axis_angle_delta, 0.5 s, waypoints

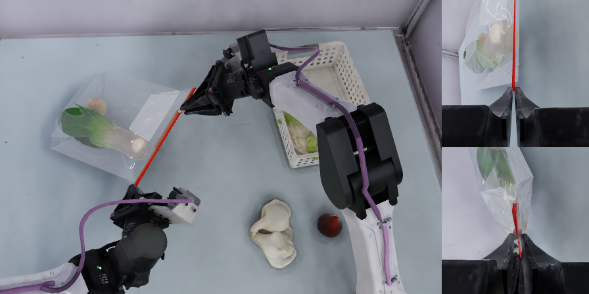R 451 29 106, 13 87 -48, -27 -43 -86, 9. L 264 133 100, 96 -5 -28, -25 -58 -77, 2. Camera -8 -25 809, 45 -2 -89, -4 -100 0

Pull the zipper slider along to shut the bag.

right position: 3.2 -2.4 -3.7; rotation: -0.28 -0.78 -0.56 3.3; gripper: 0.0
left position: -0.7 -0.2 -3.4; rotation: -0.76 -0.51 -0.40 3.6; gripper: 0.0
